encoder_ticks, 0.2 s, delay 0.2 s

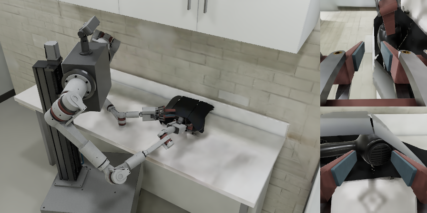R joints 134 -79 -143 -76 70 33 -32, 540 114 72, 42 83 -36, 89 -46 -1, 63. L joints -63 -96 145 -101 115 61 0, 448 144 117, 98 17 0, 0 0 -100, 31. Camera 539 -1497 1290, -9 82 -56, 99 10 0
3576,1146,418,1188,2847,2420,1688,63,1327,953,3699,894,3354,2742,2052,31

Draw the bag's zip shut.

3575,1150,428,1170,2816,2442,1717,64,1327,953,3699,894,3354,2742,2052,32
